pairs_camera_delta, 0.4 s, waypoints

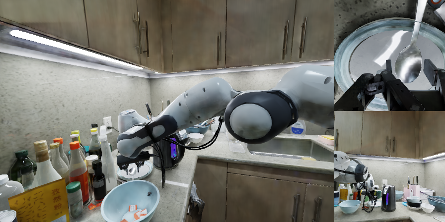R -180 318 708, -3 92 40, -95 9 -29, 51. Camera 426, -4 -99 -15

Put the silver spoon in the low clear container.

position x=-1 y=+1 z=+2 rotation rx=-0.7 ry=-0.3 rz=+0.5 grip=-1
